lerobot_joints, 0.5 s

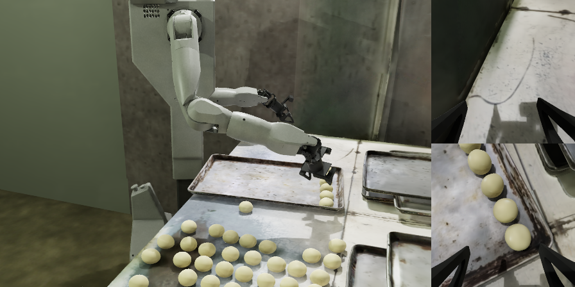R joints -5 -47 5 68 2 -14 63, 550 -534 118, 35 41 -85, 76 -65 0, 87. L joints -6 10 0 -97 0 40 1, 592 290 132, 77 6 -63, -4 -99 -14, 89. Torso joints -100. Base. Camera 62 -2170 881, 4 94 -34, 100 -4 0
{"right_j1.pos": -5.1, "right_j2.pos": -47.1, "right_j3.pos": 5.2, "right_j4.pos": 67.8, "right_j5.pos": 2.1, "right_j6.pos": -14.2, "right_j7.pos": 62.9, "right_grip.pos": 97, "left_j1.pos": -6.2, "left_j2.pos": 9.6, "left_j3.pos": -0.4, "left_j4.pos": -96.6, "left_j5.pos": 0.5, "left_j6.pos": 40.0, "left_j7.pos": 0.9, "left_grip.pos": 99, "t1.pos": -100.0, "forward.pos": 0.0, "left.pos": 0.0, "turn_left.pos": 0.0}

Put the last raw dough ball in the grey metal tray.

{"right_j1.pos": 2.6, "right_j2.pos": -49.1, "right_j3.pos": 1.3, "right_j4.pos": 75.2, "right_j5.pos": 0.1, "right_j6.pos": -16.5, "right_j7.pos": 62.2, "right_grip.pos": 97, "left_j1.pos": -6.2, "left_j2.pos": 9.6, "left_j3.pos": -0.4, "left_j4.pos": -96.6, "left_j5.pos": 0.5, "left_j6.pos": 40.0, "left_j7.pos": 0.9, "left_grip.pos": 99, "t1.pos": -100.0, "forward.pos": 0.0, "left.pos": 0.0, "turn_left.pos": 0.0}
